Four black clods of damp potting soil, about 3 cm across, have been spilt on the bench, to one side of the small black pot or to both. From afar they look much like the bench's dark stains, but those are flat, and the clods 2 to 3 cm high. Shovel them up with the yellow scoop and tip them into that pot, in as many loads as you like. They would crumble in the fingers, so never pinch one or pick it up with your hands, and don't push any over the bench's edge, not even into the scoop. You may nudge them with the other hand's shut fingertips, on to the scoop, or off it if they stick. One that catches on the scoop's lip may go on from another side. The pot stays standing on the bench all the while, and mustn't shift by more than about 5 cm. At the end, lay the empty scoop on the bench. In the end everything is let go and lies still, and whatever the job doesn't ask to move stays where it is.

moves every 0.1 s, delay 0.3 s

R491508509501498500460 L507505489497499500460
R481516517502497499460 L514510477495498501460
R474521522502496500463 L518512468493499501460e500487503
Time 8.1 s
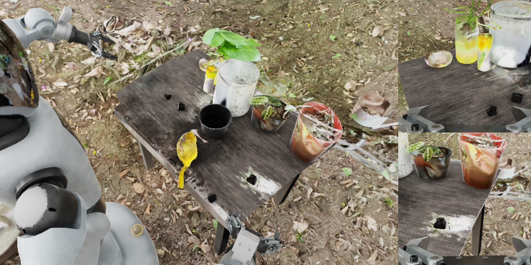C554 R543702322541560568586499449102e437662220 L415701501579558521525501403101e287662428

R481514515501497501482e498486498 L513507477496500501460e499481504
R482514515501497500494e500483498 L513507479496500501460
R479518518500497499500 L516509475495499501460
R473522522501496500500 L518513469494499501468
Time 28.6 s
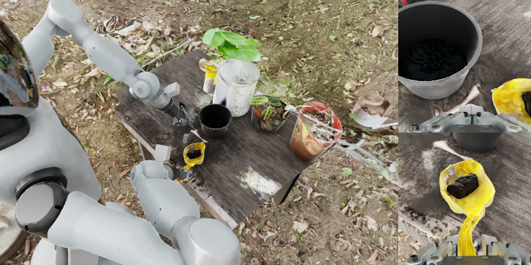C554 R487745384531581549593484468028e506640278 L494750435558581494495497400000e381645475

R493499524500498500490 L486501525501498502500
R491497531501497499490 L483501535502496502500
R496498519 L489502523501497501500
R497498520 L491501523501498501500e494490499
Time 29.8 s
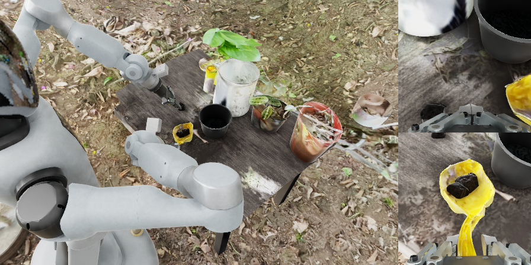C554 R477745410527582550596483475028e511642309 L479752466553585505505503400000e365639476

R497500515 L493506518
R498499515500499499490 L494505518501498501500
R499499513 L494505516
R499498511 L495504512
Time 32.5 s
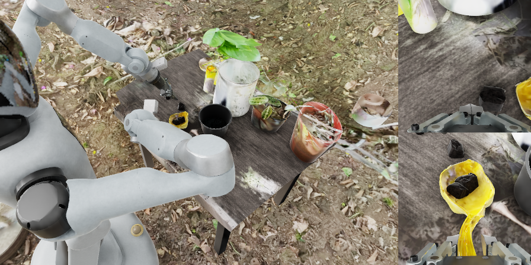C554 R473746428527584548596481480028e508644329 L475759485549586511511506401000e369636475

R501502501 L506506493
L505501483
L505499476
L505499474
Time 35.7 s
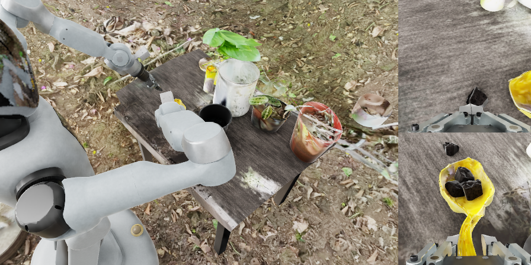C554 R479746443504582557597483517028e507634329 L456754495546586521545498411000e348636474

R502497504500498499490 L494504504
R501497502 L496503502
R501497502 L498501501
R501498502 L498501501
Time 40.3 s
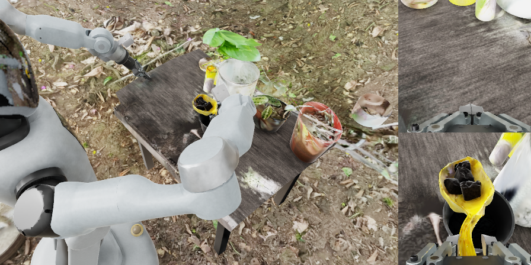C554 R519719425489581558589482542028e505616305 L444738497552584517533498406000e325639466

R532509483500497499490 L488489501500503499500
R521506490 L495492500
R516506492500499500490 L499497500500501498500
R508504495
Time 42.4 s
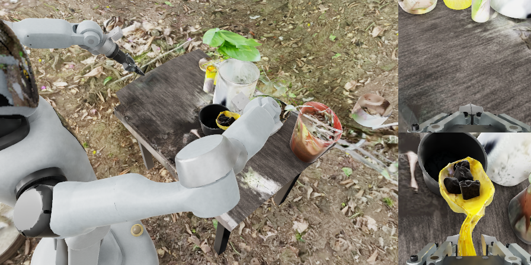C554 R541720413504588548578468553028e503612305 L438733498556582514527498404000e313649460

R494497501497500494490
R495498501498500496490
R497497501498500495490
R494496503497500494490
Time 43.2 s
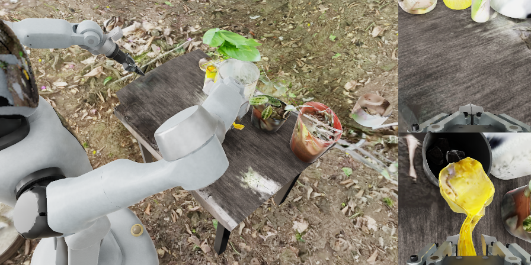C554 R534716416524590537570457558028e497602312 L438733498556582514527498404000e313649460

R499498500e496495503
R501498500e497496502
R502498500
R502499499
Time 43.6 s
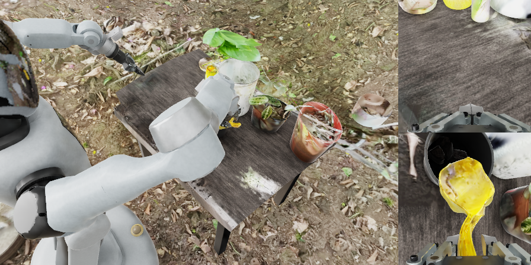C554 R532715417528589535567456559028e496600315 L438733498556582514527498404000e313649460

R502499499
hold
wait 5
R507492490502500504490 L500500500500500500540
R513483480504500507490 L500500500500500500540
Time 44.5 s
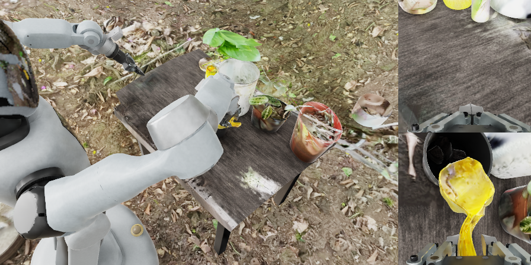C554 R533715417529589535567455559028e495599314 L438733498556582514527498404000e313649460

R515485484503501505490 L500500500500500500540
R496494490504500507490 L500500500500500500532
R479500490506500511490 L500500500500500500520
R471506491507501512490 L500500500500500500510
R465511498507500510490
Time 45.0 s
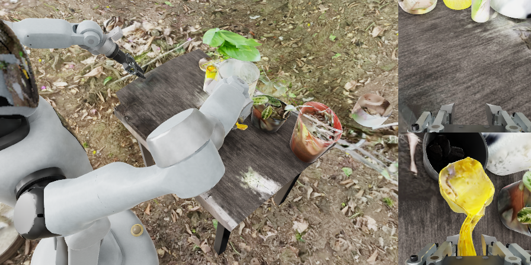C554 R536711411522589539570458557028e496599306 L438733498556582514527498404044e313649460

R461514501507499510490
R474511499504499507490
R477513501504500507490
R473517505506500509490
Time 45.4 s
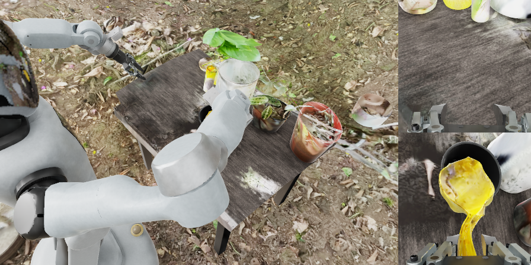C554 R525713409509587548577463553028e498603297 L438733498556582514527498404059e313649460

R466525503506500512490
R479516502503500508490
R481517504504500507490
R478521509506500509490
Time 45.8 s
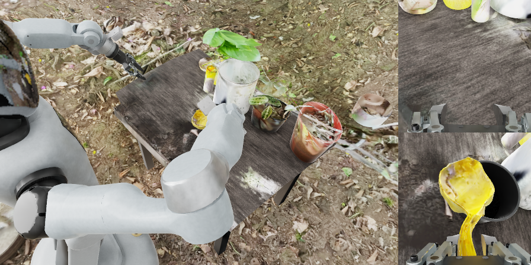C554 R515718410500584555581468550028e500608293 L438733498556582514527498404059e313649460

R472530506506500512490
R482519504504500508490e509522499
R486519507504501508490e509524501
R483523513507500510490
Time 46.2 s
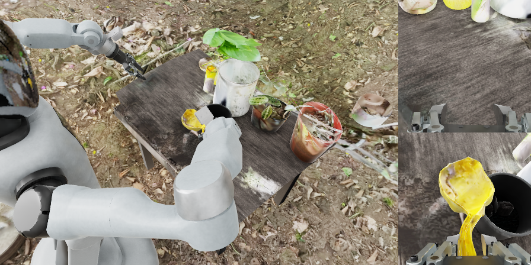C554 R506726412490579560584474548028e504615292 L438733498556582514527498404059e313649460

R479532511507500512490
R483532513506501512490
R486531517507501511490
R488530518507501511490
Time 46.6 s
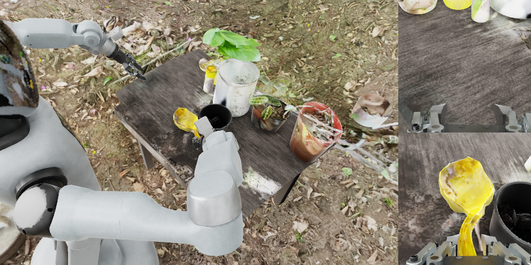C554 R499734416480572567587481546028e507626294 L438733498556582514527498404059e313649460

R491532517506501511490
R493533518506500510490
R496527513504500507490
R498525509502501505490
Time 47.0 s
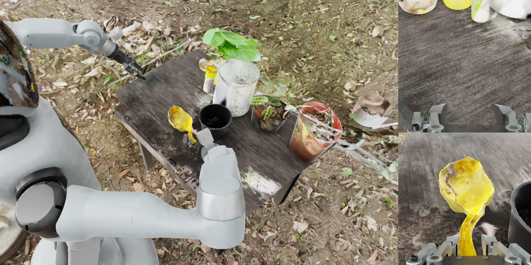C554 R493746422470560574589491544028e510639300 L438733498556582514527498404059e313649460

R499524509503501505490
R497523505502500503490
R499520501
R500509501500500500533
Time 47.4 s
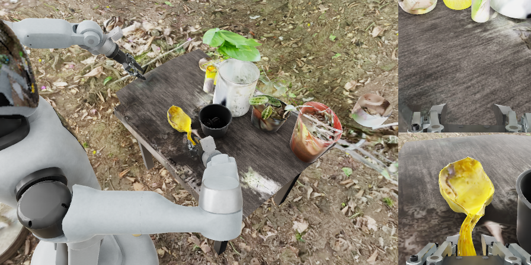C554 R491756428465553577590497543028e511651306 L438733498556582514527498404059e313649460

R500504501500500500533
R499501500500500500529
R498501500500500500511
R498501500
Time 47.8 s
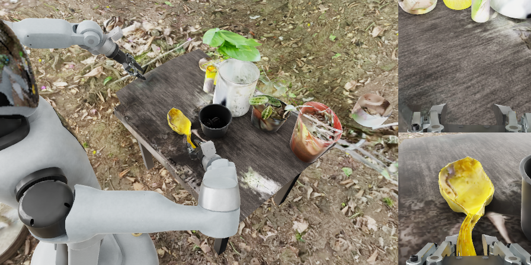C554 R491762428464551578590498543039e511657309 L438733498556582514527498404059e313649460

hold
hold
hold
R501486496
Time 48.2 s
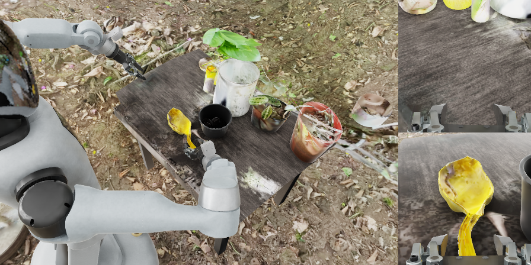C554 R491762428465551578590498543059e511656309 L438733498556582514527498404059e313649460

R504472491
R505475494
R504475493
R502473489
R507470490
R503475492
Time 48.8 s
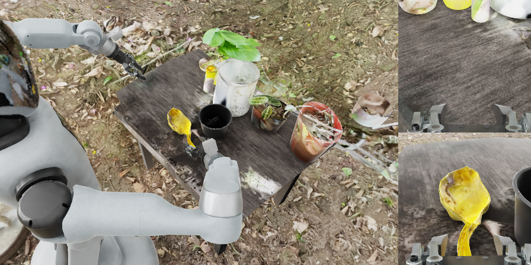C554 R492754426464552578590498543059e511651304 L438733498556582514527498404059e313649460

R502480493
R503484495
R502487496
R502490496
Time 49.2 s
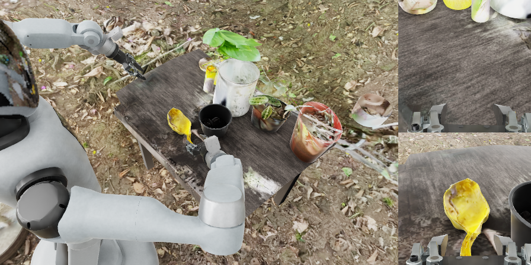C554 R494745422464552578590498543059e511645298 L438733498556582514527498404059e313649460

R501491496
R502492497
R502492498
R502492497
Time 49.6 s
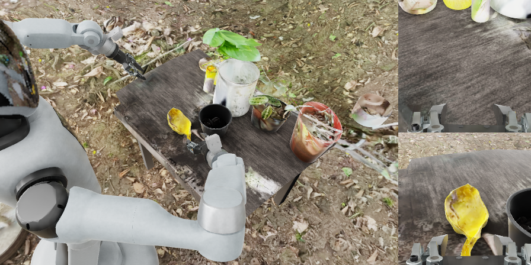C554 R494740420464552578590498543059e510642294 L438733498556582514527498404059e313649460

R501493497
R501495499
R500497500
hold
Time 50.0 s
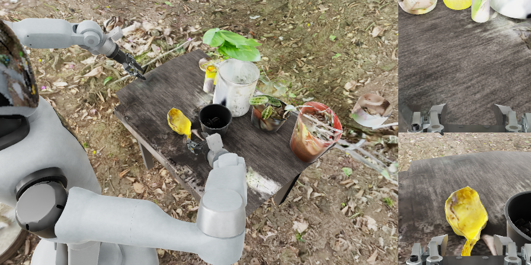C554 R495738419464552578590498543059e510641293 L438733498556582514527498404059e313649460

hold
hold
hold
hold
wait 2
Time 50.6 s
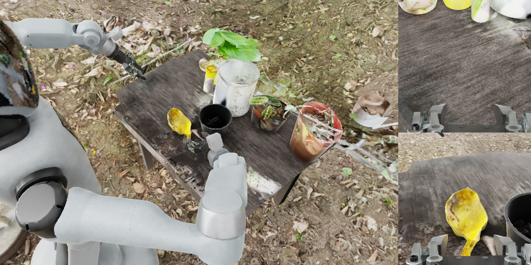C554 R495737419464551578590498543059e510640292 L438733498556582514527498404059e313649460

hold
hold
hold
hold
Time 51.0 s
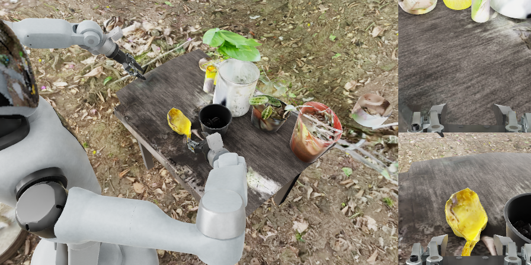C554 R495737419464551578590498543059e510640292 L438733498556582514527498404059e313649460

hold
hold
hold
hold
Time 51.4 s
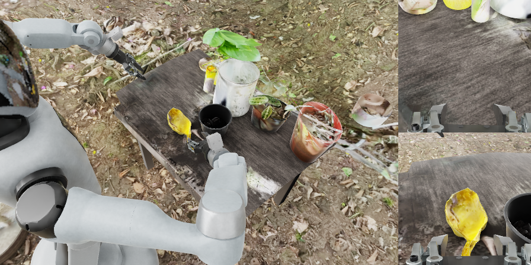C554 R495737419464551578590498543059e510640292 L438733498556582514527498404059e313649460

done
